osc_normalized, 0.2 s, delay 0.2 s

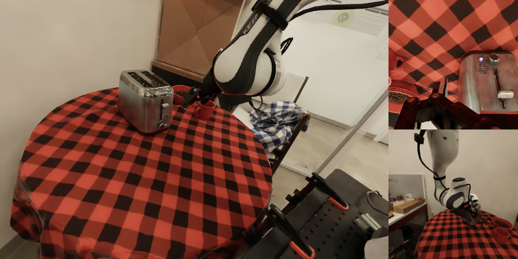R 612 -7 177, 45 6 -89, -10 99 2, 88. Camera 177 411 487, 57 -60 -56, -59 -77 23

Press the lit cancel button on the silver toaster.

done
